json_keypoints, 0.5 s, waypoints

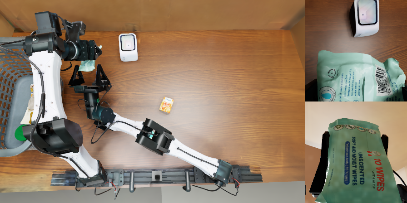R 396 262 253, 84 4 54, 15 94 -31, 96. L 465 257 260, 48 -33 -81, -12 -94 31, 71. Camera 37 40 896, 32 -3 -95, -3 -100 2
{"right": {"points": [295.0, 256.4, 188.0, 386.9, 207.2, 271.2, 404.4, 316.3, 235.0]}, "left": {"points": [407.7, 296.1, 357.8, 459.5, 213.5, 274.2, 470.8, 299.6, 246.0]}}

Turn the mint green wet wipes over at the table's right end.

{"right": {"points": [298.7, 254.7, 186.6, 392.2, 212.8, 268.0, 407.1, 310.4, 234.2]}, "left": {"points": [396.7, 289.1, 353.1, 449.0, 207.9, 269.6, 460.8, 289.9, 242.7]}}
